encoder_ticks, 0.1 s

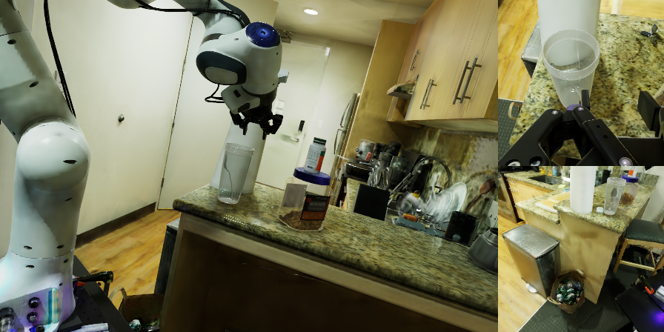R joints -15 -32 0 -145 57 134 95, 503 -12 255, 62 46 -64, 59 -80 0, 52. Camera -200 -668 344, 72 67 -19, 69 -69 22
1879,1683,2054,403,2692,3568,3130,52

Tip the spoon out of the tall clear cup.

1919,1792,2043,488,2709,3528,3054,45
